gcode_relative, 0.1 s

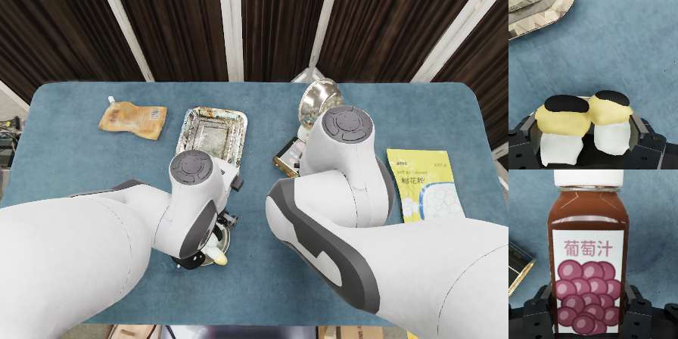R 455 -134 146, 0 0 -100, -100 2 0, 45. L 415 91 49, -1 -1 -100, -47 -88 1, 62. Camera 228 -14 854, 37 1 -93, 5 -100 1

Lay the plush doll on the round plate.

T1 G91 G1 X0.0 Y0.0 Z0.0 A0.0 B0.0 C0.0 S5.6
T2 G91 G1 X0.2 Y0.2 Z0.4 A0.0 B0.0 C0.0 S23.2
